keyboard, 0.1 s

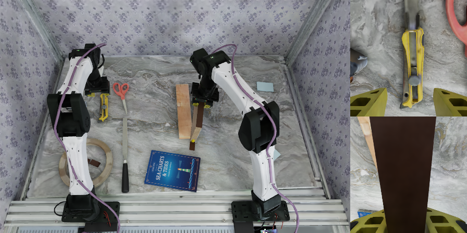R 99 824 520, -12 99 -2, 98 12 -13, 22. L -326 887 614, -6 100 5, 99 6 13, 43. Camera 971, 0 87 49, 100 0 0

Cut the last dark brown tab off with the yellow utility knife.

R> e2 x22 L> f1
